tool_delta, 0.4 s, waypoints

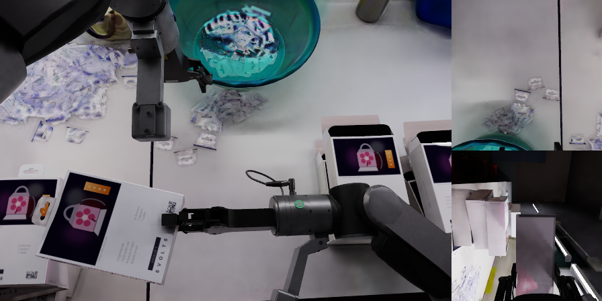R -67 545 119, -100 -7 -5, 7 -100 -3, 48. L -72 579 356, 10 99 7, -99 10 0, 70. Camera 803, 1 92 39, 100 -1 0

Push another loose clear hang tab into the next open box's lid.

R496497559501500502458 L480510510488506484501
